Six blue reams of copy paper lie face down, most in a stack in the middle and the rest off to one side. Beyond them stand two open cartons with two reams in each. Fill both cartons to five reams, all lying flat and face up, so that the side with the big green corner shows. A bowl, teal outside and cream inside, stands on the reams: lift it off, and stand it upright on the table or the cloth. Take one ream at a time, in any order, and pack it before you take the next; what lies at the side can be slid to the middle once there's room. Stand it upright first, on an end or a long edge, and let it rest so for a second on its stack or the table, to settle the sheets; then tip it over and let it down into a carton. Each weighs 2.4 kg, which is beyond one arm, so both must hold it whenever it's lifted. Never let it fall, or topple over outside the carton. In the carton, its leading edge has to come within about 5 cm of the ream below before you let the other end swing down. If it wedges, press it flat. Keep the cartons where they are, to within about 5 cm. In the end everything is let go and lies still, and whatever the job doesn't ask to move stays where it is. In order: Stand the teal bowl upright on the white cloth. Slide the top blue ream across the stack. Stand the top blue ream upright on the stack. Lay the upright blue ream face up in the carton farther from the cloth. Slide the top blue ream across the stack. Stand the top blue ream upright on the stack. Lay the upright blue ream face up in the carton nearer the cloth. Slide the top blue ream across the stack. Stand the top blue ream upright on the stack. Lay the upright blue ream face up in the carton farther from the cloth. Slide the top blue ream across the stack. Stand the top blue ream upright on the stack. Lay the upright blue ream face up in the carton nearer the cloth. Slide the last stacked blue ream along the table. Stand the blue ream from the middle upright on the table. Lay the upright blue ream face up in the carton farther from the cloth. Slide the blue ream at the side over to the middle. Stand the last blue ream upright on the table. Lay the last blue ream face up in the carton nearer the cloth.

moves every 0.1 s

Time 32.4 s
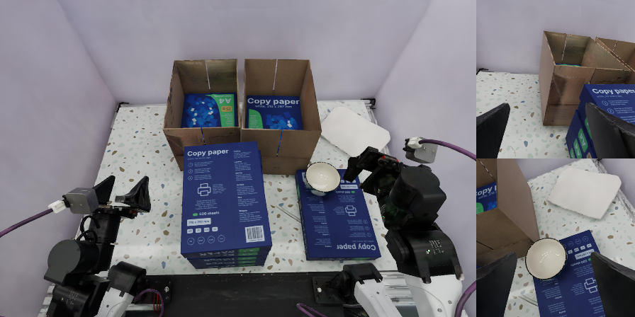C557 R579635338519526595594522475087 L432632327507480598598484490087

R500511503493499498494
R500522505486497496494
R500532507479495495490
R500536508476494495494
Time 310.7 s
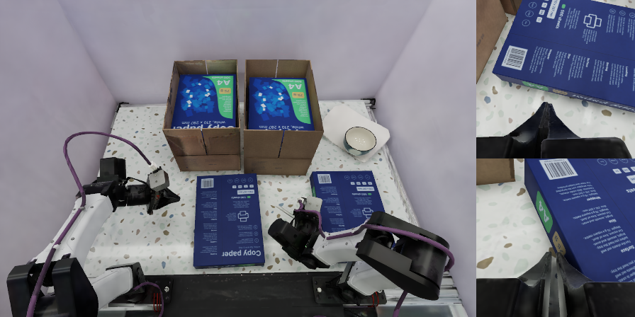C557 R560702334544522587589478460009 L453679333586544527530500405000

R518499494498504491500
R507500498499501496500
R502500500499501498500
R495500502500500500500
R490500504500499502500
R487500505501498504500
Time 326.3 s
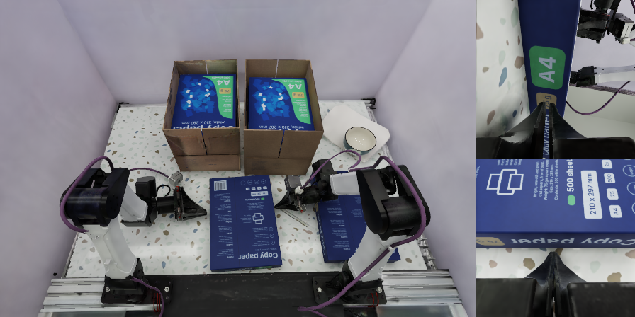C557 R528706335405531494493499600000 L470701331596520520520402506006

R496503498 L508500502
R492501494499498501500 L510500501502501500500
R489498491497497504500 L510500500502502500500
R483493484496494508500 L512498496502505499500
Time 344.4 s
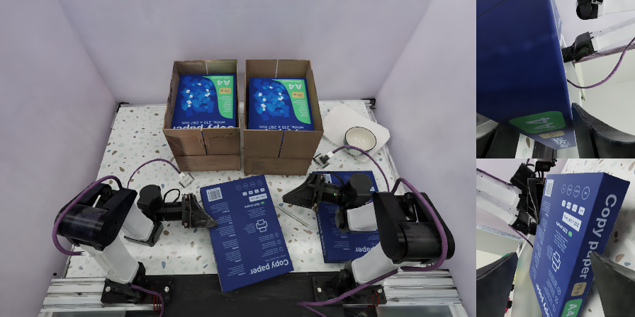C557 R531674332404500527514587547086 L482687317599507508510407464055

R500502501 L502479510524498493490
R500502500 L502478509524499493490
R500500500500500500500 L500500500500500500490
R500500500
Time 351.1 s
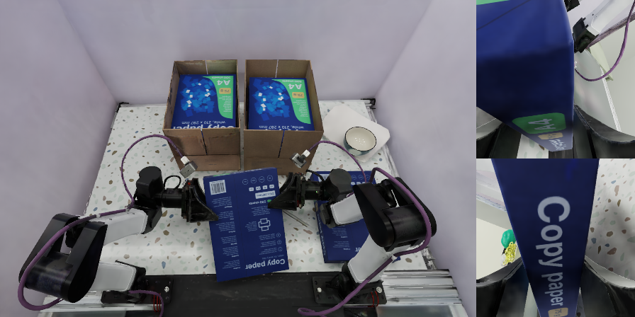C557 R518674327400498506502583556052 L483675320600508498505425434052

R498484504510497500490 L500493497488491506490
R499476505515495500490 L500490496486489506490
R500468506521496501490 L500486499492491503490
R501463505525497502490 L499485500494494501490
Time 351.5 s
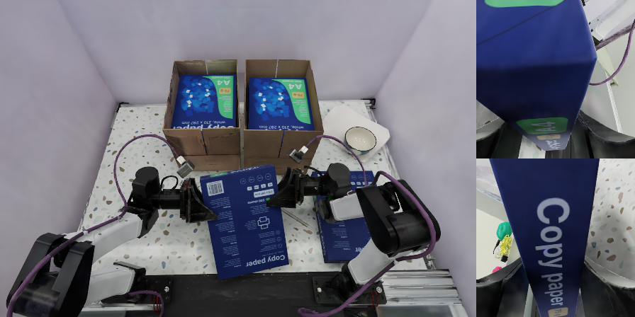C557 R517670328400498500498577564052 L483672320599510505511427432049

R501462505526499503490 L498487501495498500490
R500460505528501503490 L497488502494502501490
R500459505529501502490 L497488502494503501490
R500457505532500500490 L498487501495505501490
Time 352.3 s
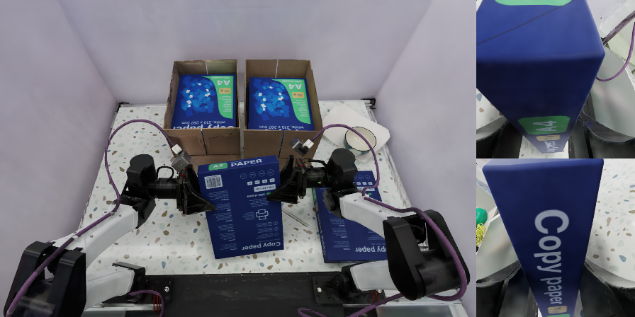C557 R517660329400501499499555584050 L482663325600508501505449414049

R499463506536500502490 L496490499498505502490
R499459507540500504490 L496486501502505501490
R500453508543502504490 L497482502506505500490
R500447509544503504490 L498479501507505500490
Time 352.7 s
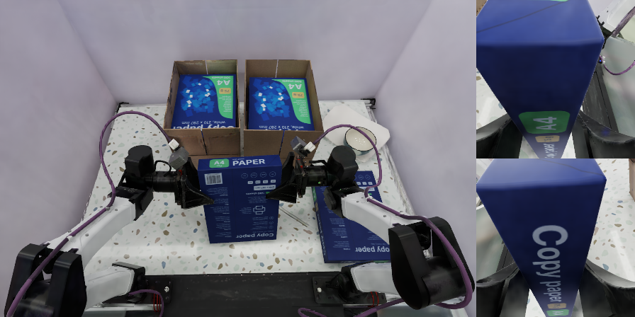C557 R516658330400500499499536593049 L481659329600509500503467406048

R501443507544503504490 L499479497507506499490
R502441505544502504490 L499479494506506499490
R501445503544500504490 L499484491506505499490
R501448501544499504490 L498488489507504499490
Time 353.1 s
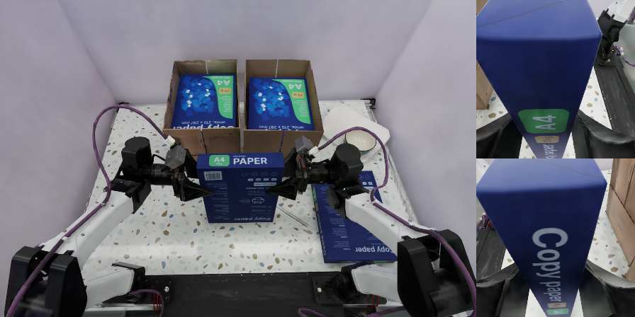C557 R516654333400500502502513599049 L481655333600509500501490400048

R501456499536498503490 L499491487503504500490
R501462497528498503490 L499493487499503500490
R502467496521498503490 L500494487495503501490
R502470495516498503490 L500494488494502501490
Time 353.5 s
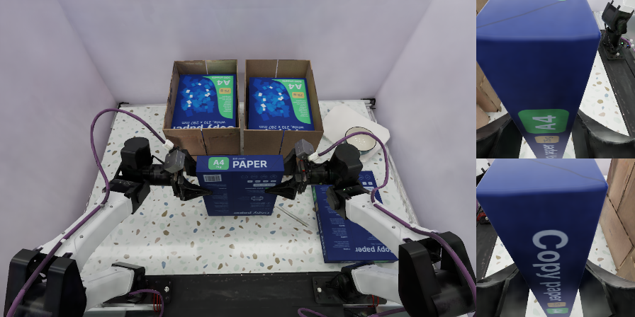C557 R515654333400500502502503600049 L481655333600509501501500400048

R502470495515498503490 L500494488493502500490
R502472495513498503490 L501494489494502500490
R502474495512498503490 L501493489494502500490
R502475495511498503490 L501494490495502500490
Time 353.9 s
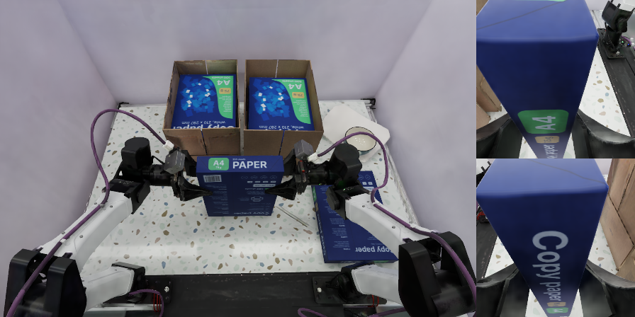C557 R515654333400501502502503600049 L480655333600510500500500400048

R502477495510498502490 L501494490495501500490
R502480495508498502490 L501494491496501500490
R502481495507498502490 L502494491496501500490
R502481495506498502490 L502494492497501500490
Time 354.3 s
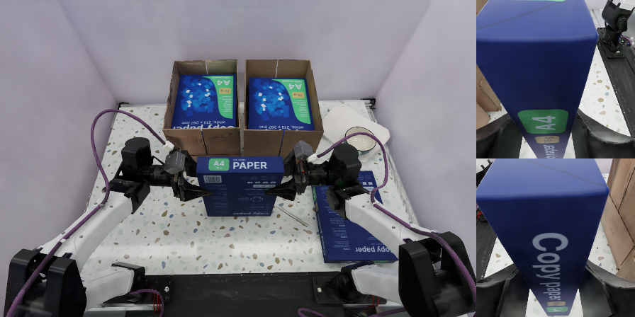C557 R515655332400501502502503600049 L480655333600510500500501400048

R502481495506498502490 L502494492497501500490
R502480495506498502490 L502493492497501500490
R502480495506498503490 L502493492497501500490
R502479496506498503490 L502493492497501500490
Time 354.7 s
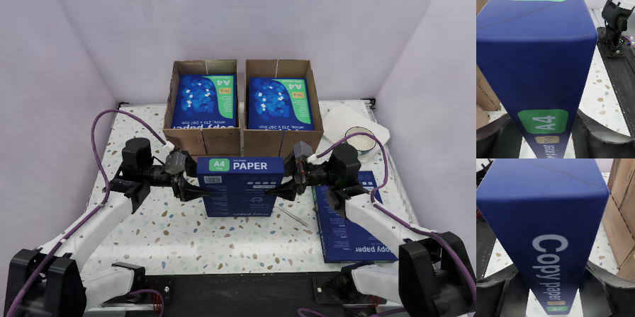C557 R515655332400501501501503600049 L480656333599510500500500400048

R502478496507498503490 L501492493497501500490
R502479496507498503490 L502493493
R502480497507499502490 L502494494
R502482498507499502490 L501496496
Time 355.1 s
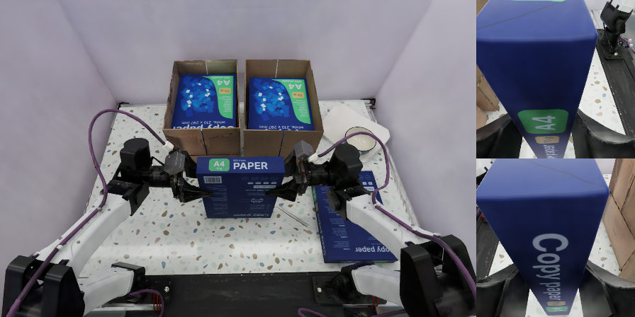C557 R516654331400501501501504600049 L481654332599510501501499400048

R501485499507499502490 L501498498
R500488501507499502490
R500490501506499501490 L501503499
R500492500506498501490 L500504498
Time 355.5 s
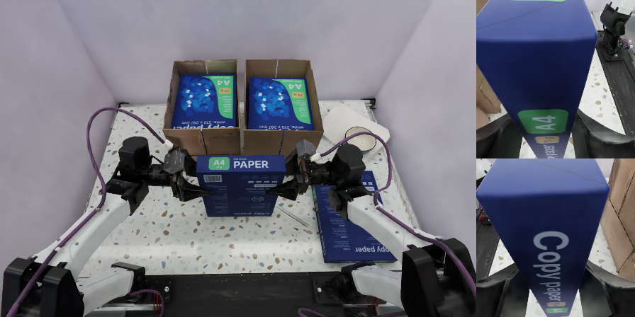C557 R516652331400500502502503600049 L481652332600510501501500400048

R500494500505498501490 L500506498497501500490
R500494500505498501490 L500506498497501500490
R499494500505498500490 L500506498497501500490
R499495500505498500490 L500506498497501500490
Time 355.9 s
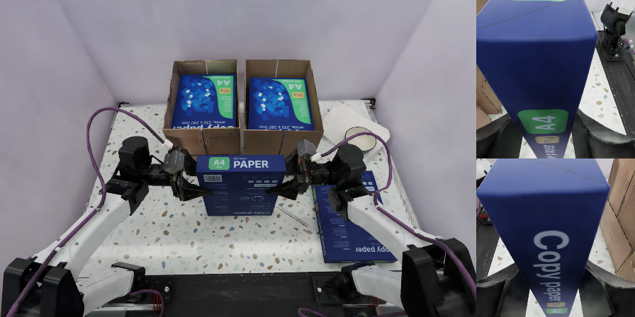C557 R516651332400499502502502600049 L481652332600510501501501400048

R499496499504498500490 L500507497496501500490
R500496500504499500490 L500507497496501500490
R500496500504499500490 L500507497497501500490
R500497500503499500490 L500506497497501501490
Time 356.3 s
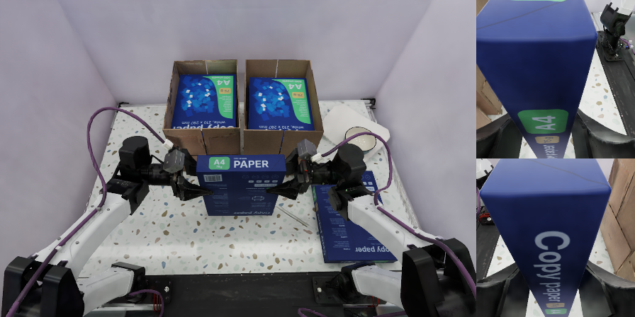C557 R516651332400499501501500600048 L481652332600509500500501400048

R500497500 L499507497497501501490
L499507497496500501490
L499507497496500501490
L499506497496500501490
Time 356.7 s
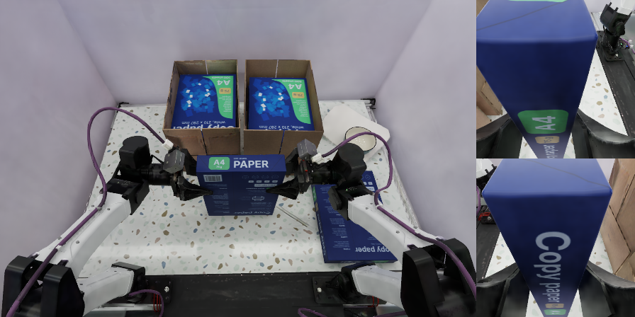C557 R516651331400499500500499600048 L481652332600509500500502400048

L499506497496500501490
L499506497496500501490
R500503500 L499510497496500501490
R500506501 L499513497496500501490
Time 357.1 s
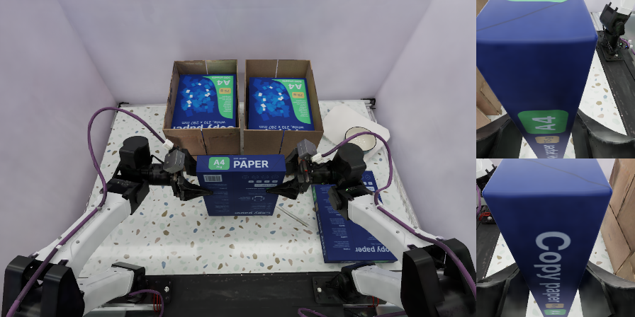C557 R516651331400499500500500600048 L481652332600509500500501400048

R500510501 L499517497496500501490
R500514501500501500490 L499520497495500501490
R500517501 L499523497495500501490
R500519500 L499523497495500501490
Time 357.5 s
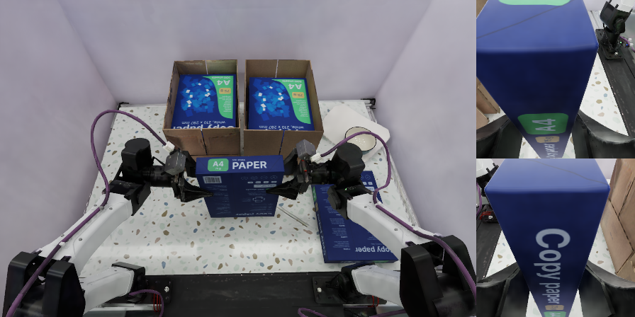C557 R516652332400500499499501600048 L481655332600509500500501400048

R501521500500502501490 L499523497495501501490
R501523500 L499522497495500501490
R501527497496502500490 L498525494491500502490
R501529495492502499490 L498527491488500503490
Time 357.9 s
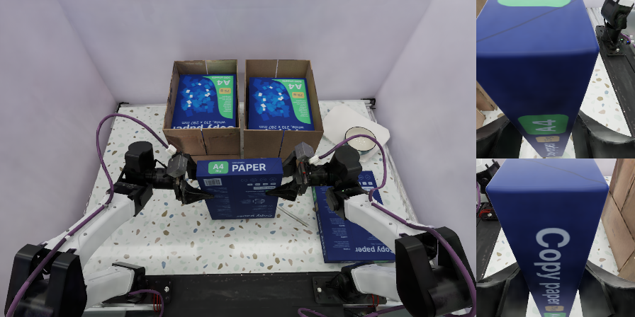C557 R516656332400499499499502600048 L481659332600510499499500400048

R501533492488502498490 L497531488483499504490
R501541490483502497490 L497538484479499506490
R502546488480502496490 L496543482476499507490
R502550486477502495490 L496547480473498508490
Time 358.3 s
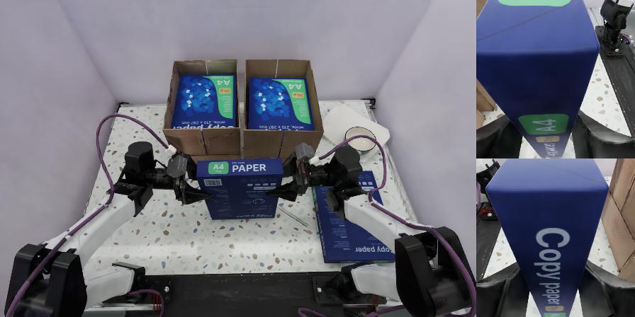C557 R516656332400499499499501600048 L481659332600509499499500400048

R502550486477502495539 L496547480473498508539
R502550486477502495539 L496547480473498508539
R502550487477502495537 L496546482474498508536
R502553487473503495500 L494537498480491510500
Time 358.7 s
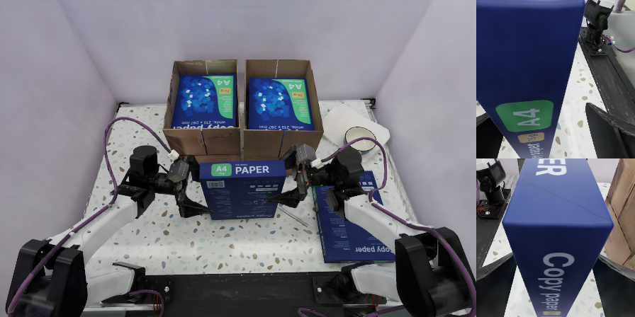C557 R516654331400498497497495600086 L482662327599507490491493401087

R502556488470504494500 L494535501481490510500
R502556488469504494500 L494535501481490510500
R502553487470503494500 L494535501482490510500
R502542487474503495500 L494529501483490510500
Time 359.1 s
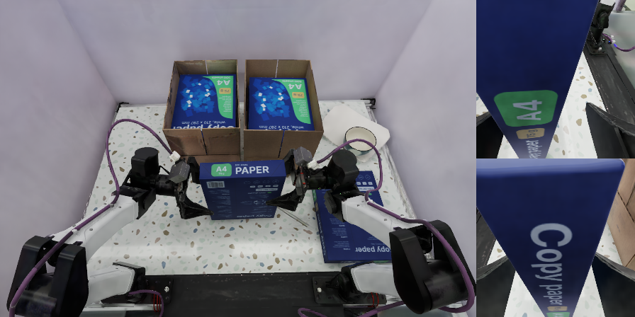C557 R516661331400500498498505600086 L482665327599508491492489401087

R502528489479502496500 L495521502486491509500
R502512492487502498500 L495511504490492507500
R501501496492501499500 L496505506493492506500
R501491498498501500500 L497496510498492505500
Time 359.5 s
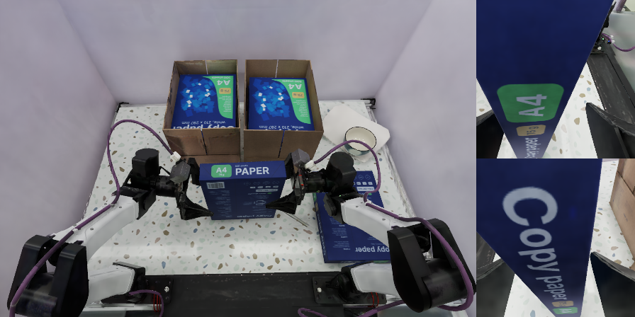C557 R516664330400502500500511599086 L482665327599509492493487401087

R501482500503500501500 L497487513502493503500
R501475502508500502500 L498480516507493501500
R501470504511500502500 L498473520512493500500
R501476503508500502500 L498474520513493500500
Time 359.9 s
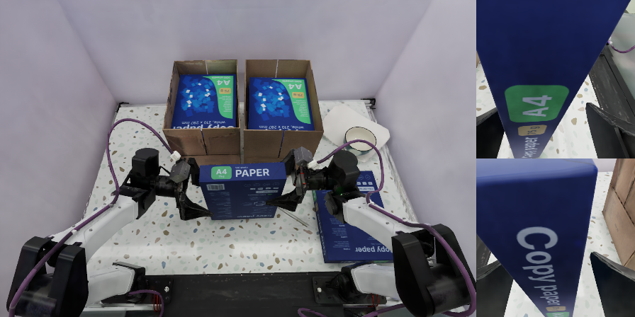C557 R516658331400500500500502600086 L482664326599509491493486401087

R501484501504500501500 L499475519513493500500
R501492500 L499478518512494500500
R501496499 L499480516511494500500
R501496499 L499480516511494500500
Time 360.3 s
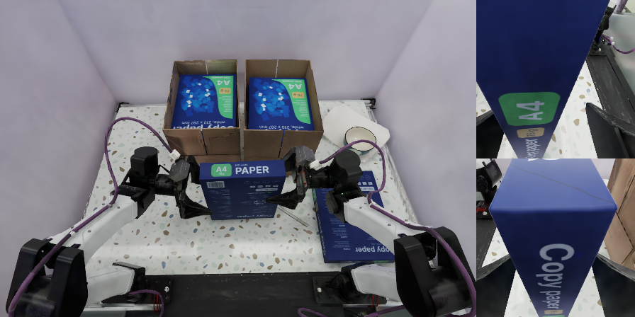C557 R516656332400499500500497600086 L482663327599509492493488401087

R501497499 L499480516510494500500
R501497499 L499482515510495500500
R501499499497500500500 L499491514506495501500
R501501499496500500500 L499502512502495502500
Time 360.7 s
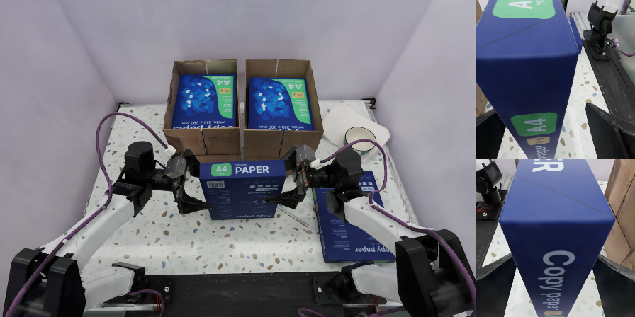C557 R516655332400498500500497600086 L482657329600508494494496400087

R501502499496500500500 L499508509500495502500
R501502499 L499508508500496502500
R501502499 L499507506500497502500
R501502499 L500506504
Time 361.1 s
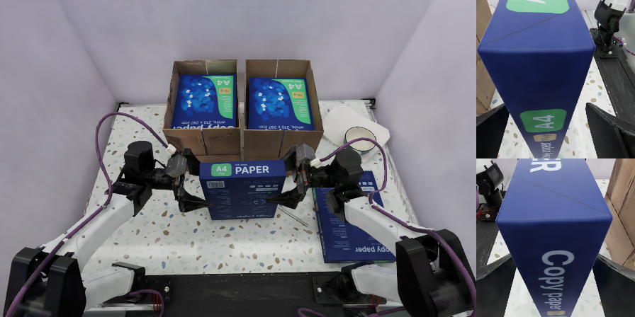C557 R516655331400498500500499600086 L481658331600509497498497400087

R500502499 L500504501
R500502499 L500503499
R500502500 L500501498
L500501498
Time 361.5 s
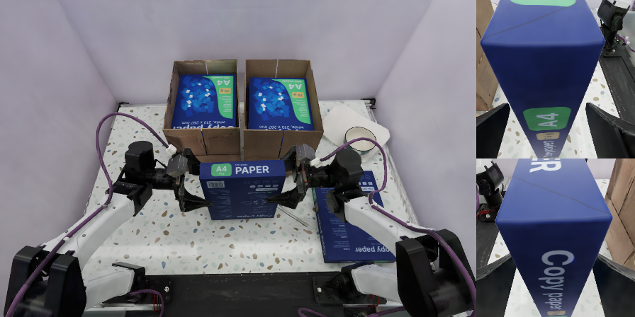C557 R516655331400498500500500600086 L481658331599510498498497400087

L500501498
L500500498
hold
hold
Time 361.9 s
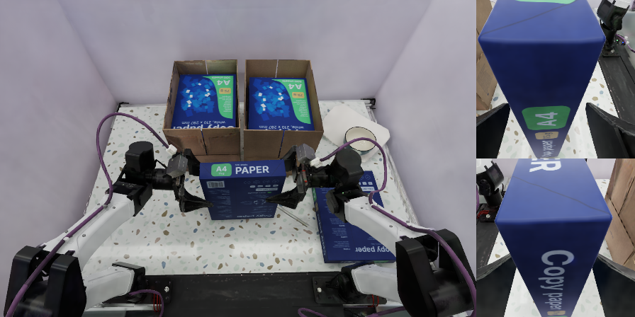C557 R516655331400498500500500600086 L481659331599510498498496400087

hold
hold
hold
hold
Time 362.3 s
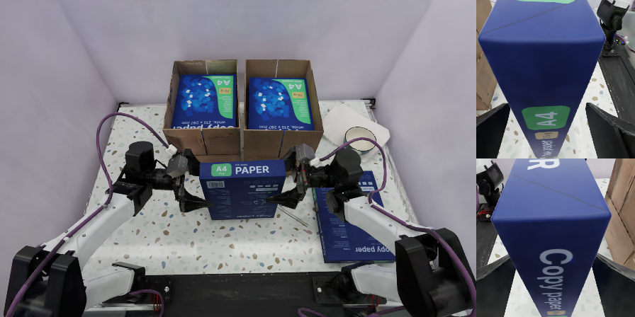C557 R516655331400498500500500600086 L481659331599510498498496400087

hold
hold
hold
hold
R499501499499501497500 L503497499500499502500
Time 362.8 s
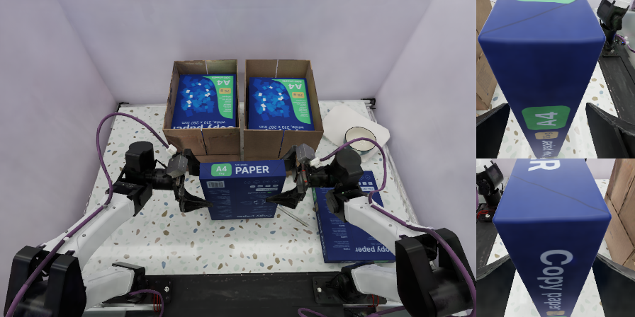C557 R516655331400498500500500600086 L481659331599510498498496400087

R498501499499502494500 L505495499500498505500
R498500499498502491500 L507493500500497508500
R497495502500502490500 L508490502502497511500
R495496501500501488500 L507491502503497513500
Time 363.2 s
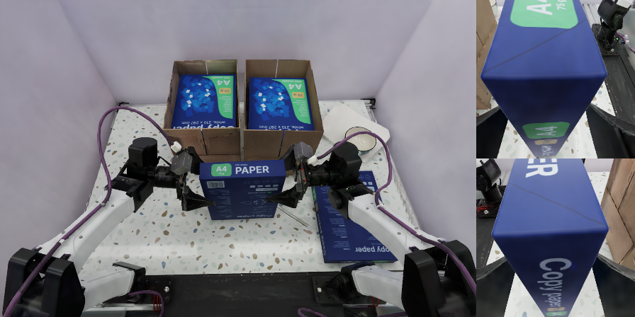C557 R516654332400505502502500600086 L483656331599516498499496400087

R495502499498501485500 L506494501503497514500
R496505497497499483500 L505498501503497516500
R497505495498497482500 L505501500503498518500
R499507494498497486460 L503503501502498514460
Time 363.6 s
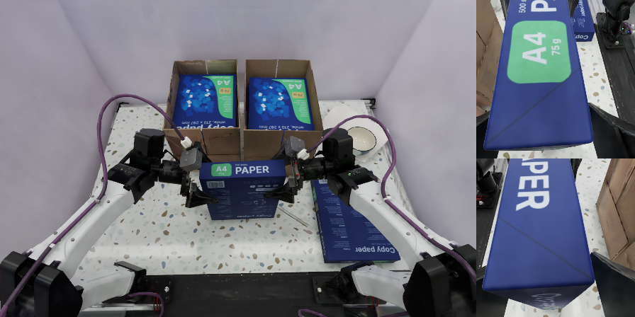C557 R514653333402517502501499600081 L486652331596527499499500400082

R500511493497498489460 L500507501501498511460
R502511491497498493460 L497511501499498507460
R502505498500500495460 L498508500498498505460
R502505499500501496460 L498508500498499504460
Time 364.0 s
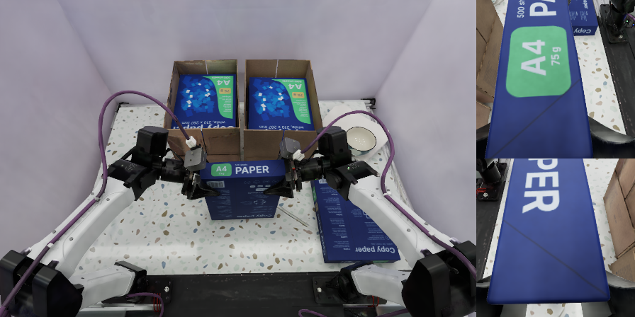C557 R514654331402522498498501600048 L486652331595531500499501400049

R502505499500501496460 L498508500498499504460
R502504499499501497460 L498508500498499504460
R501497498 L498500500498499503490
R501489499 L498492500498498503490
